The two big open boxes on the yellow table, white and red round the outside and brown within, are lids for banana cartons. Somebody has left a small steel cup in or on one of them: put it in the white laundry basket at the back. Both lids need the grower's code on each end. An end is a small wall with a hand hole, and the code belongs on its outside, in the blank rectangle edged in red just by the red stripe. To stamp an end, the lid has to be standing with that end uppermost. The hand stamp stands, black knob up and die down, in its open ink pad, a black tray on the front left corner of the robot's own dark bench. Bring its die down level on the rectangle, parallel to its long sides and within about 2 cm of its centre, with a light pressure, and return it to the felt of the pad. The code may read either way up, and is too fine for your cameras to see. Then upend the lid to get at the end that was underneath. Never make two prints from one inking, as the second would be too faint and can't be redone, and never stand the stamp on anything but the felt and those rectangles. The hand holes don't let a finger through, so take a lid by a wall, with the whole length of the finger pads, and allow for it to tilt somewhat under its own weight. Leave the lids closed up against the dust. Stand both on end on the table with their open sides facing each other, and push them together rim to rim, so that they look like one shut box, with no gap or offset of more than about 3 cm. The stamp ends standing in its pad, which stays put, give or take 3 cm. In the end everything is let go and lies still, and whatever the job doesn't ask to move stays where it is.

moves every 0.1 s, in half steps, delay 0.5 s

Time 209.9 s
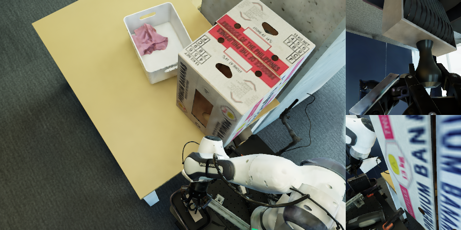C570 R523837262479565427596498471036e596701264

R506504498
R506504498
R506504498
R504502499
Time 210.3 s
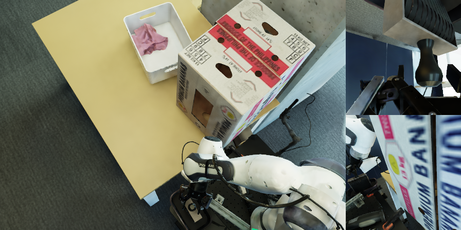C570 R522837262479565427596499471065e596701264

hold
hold
hold
hold
hold
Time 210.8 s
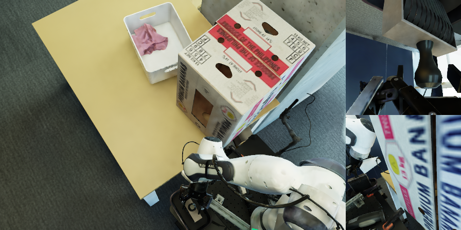C570 R523838262479566427596499471065e596701264

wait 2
R503490507
R505482513
R508464527
R511444541
R518420557
R522398567
R523382560
R522372551496502495500
R521380531496502495500
R517392517495500493500
